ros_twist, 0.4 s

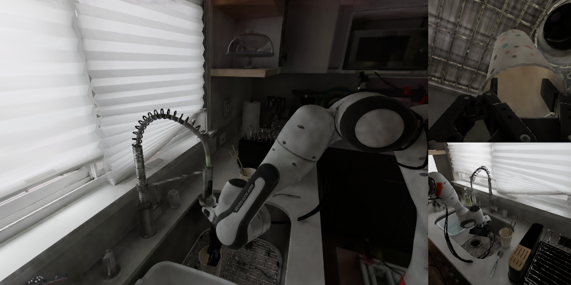R 586 26 -119, 26 11 -96, -41 91 0, 51. Camera 329 527 558, 40 -84 -36, -90 -43 0

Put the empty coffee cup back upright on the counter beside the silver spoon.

twist: {linear: {x: 0.010, y: 0.004, z: 0.113}, angular: {x: 0.00, y: -0.03, z: -0.01}}
gripper: {position: 0.051}
